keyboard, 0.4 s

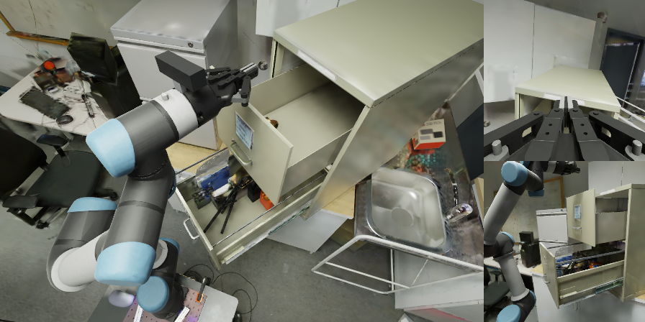R 13 286 408, 71 3 70, 70 -12 -70, 1. Camera 1150, 0 82 57, 100 0 0

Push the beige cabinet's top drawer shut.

> d4 f133 s40 k5 e10 j15 x1
